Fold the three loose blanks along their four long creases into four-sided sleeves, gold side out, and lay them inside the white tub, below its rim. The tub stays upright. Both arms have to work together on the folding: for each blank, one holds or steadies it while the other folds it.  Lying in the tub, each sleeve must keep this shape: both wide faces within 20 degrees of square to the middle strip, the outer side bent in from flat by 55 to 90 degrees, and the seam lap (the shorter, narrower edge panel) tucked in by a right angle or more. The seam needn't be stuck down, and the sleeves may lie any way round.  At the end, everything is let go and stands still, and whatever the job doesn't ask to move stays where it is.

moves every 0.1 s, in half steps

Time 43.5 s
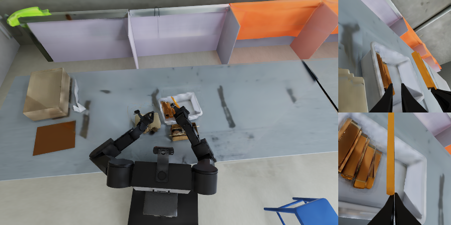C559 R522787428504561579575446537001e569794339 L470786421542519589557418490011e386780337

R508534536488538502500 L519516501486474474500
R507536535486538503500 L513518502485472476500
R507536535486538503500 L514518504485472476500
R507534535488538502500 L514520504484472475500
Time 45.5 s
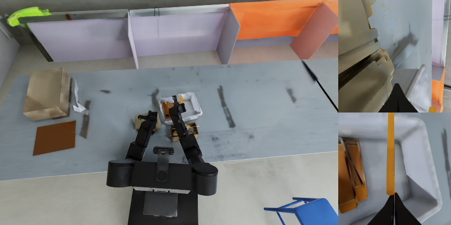C559 R526800439537572559587451505001e548793347 L467806430495558581512420558000e432803335

L519510476
L519506476
L520506478
L519506485
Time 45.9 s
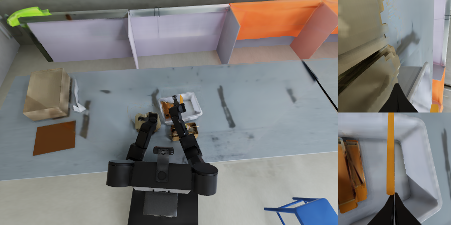C559 R526800439537572559587451505001e548793347 L468807427495559581511420559000e432805332

L517504489
L516502491
L516502491
L516502491
L516502491
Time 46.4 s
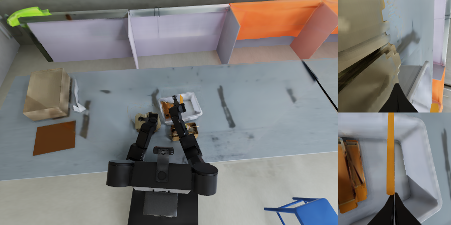C559 R526800439537572559587451505001e548793347 L469807427496559581511420559000e433805332

L512504493
L504504495
hold
hold
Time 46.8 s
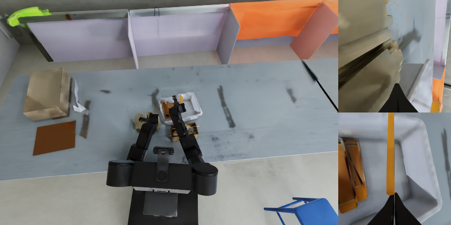C559 R526800439537572559587451505001e548793347 L469808426496559581511420559000e434805331

hold
R500526500489500506500 L504508495498498505500
R499552498481500511500 L504518491495498512500
R501566497475500513500 L510522485495500507500
R497568495475500513500 L507520487
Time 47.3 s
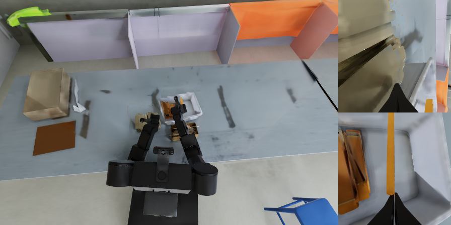C559 R527808439532580551590458509001e548792347 L470809424493559580514421560000e435806330

R496552497482500510500 L504520482
R493540499488498507500 L506516478
R490530499491498505500 L509510475
R490526499493498504500 L511512469e496506484
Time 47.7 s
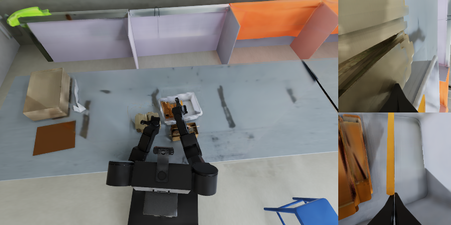C559 R528814438529585545592462512001e547792347 L471811421491559580514421560000e435807327

R488518500 L509500475e498502492
R490510499 L506488481
R490506499499498503517 L504476475509502504514
R490504499499498503517e507494505 L517468464522506502506
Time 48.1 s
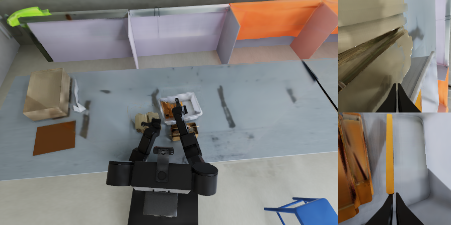C559 R527816439528585544592464512010e547792347 L474808416492556582515419557005e435808324

R489504497498500501514e508494507 L526478443530510504506
R496500500 L517484436534510509500
R502488495504500495500 L517490431535510510506
R501474490510500493500 L524490432537512509505
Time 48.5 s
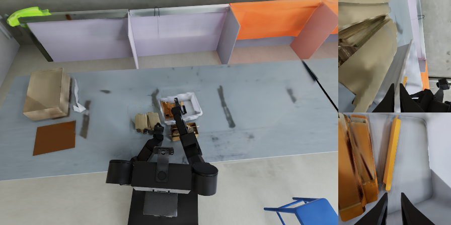C559 R526814439528584545592462512017e548792348 L480802404495532595520408533008e428810313

R495458487517500489500 L524500439524510507517
R490452485519498489500 L516516446513506507515
R487452480521498489505 L511516458506502503529
R492446481525500484505 L512524459499502503521
